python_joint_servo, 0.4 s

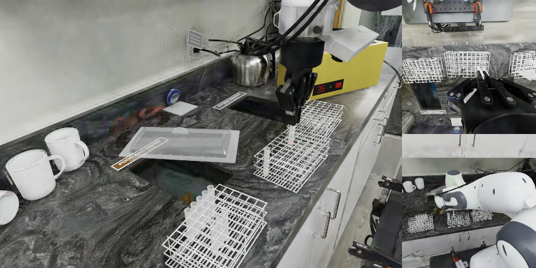R joints 16 -19 12 -150 4 133 19, 364 193 149, 1 -2 -100, -9 100 -2, 12. Camera 105 671 414, 66 -57 -49, -68 -73 -7
arm.servo_j([0.284, -0.329, 0.214, -2.622, 0.073, 2.316, 0.330])
arm.gripper.move(0.012)

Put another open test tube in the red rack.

arm.servo_j([0.188, -0.444, 0.070, -2.526, 0.049, 2.094, 0.214])
arm.gripper.move(0.000)
